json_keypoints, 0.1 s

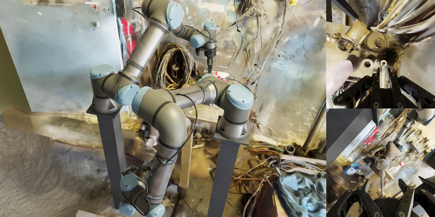R -147 39 34, 100 -4 0, -3 -66 75, 88. L 591 -126 127, 1 -7 -100, 98 18 0, 26. Camera -1098 -297 1243, 73 21 -66, 28 -96 0
{"right": {"points": [-266.7, 44.2, 33.9, -145.3, 74.4, -6.8, -148.3, 3.6, 74.2]}, "left": {"points": [589.8, -116.9, 246.9, 614.0, -121.4, 127.2, 568.5, -130.0, 127.3]}}

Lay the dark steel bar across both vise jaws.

{"right": {"points": [-266.7, 44.1, 34.1, -145.3, 74.4, -6.5, -148.2, 3.6, 74.5]}, "left": {"points": [570.8, -111.0, 262.0, 595.4, -114.1, 142.3, 550.1, -125.3, 142.4]}}
